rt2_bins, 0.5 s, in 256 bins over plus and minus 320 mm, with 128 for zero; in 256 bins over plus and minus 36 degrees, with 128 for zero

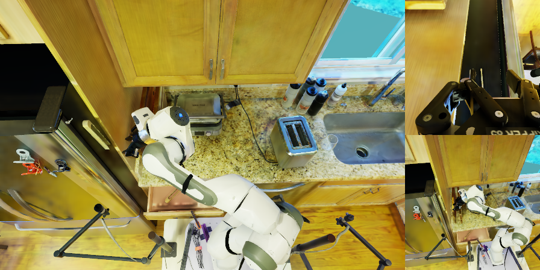R 412 -287 553, 67 -10 -73, 9 99 -6, 49. Camera 126 175 1414, -1 -51 -86, -100 3 0

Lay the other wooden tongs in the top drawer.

0 130 126 176 121 68 141 105
